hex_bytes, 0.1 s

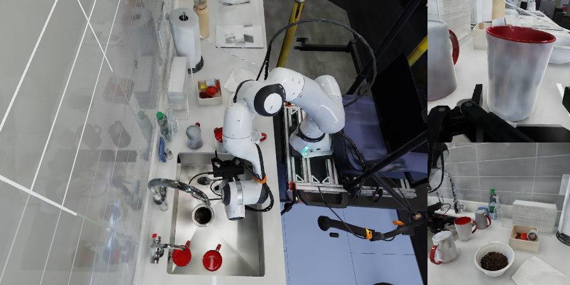R 60 1200 570, -12 13 98, 99 -3 12, 88. Camera 1262, 0 89 45, 100 0 0

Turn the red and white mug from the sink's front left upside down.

7E37FB7F67FC84780B000
